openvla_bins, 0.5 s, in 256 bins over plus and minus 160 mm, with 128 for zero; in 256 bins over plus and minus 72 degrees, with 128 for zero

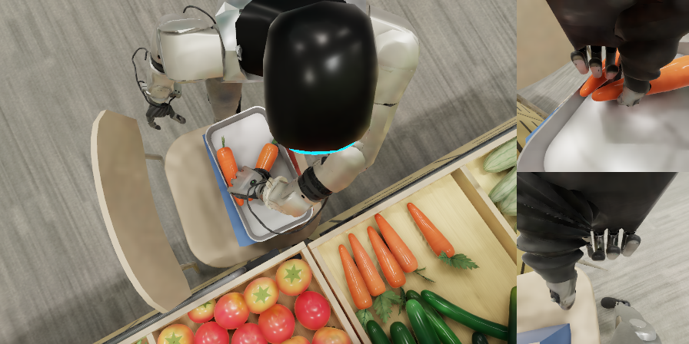R -230 -138 1037, 57 33 75, 82 -16 -56, 72, tips -17 -65 142, -16 -158 135, 5 -90 98, 16 -93 90, 31 -98 80. L -5 35 940, 20 24 95, -88 -37 28, 21, tips -12 91 135, -14 125 132, -3 95 93, 11 100 86, 25 101 78. Camera 1159, 0 -11 -99

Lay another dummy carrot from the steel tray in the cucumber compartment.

128 128 128 128 128 128 255 128 128 128 128 128 128 128 128 128 128 128 128 128 128 128 147 124 98 129 110 108 15 128 128 128 128 128 128 128 128 128 128 128 128 128 128 128
